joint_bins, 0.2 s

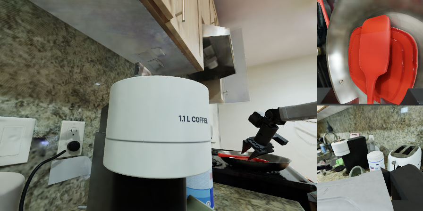R joints -40 148 145 -47 3 83, 517 -388 121, 46 -45 -77, -67 39 -63, 39. Camera 398 438 243, 65 -73 19, -75 -66 2

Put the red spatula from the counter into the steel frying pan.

129 100 94 132 129 129 136
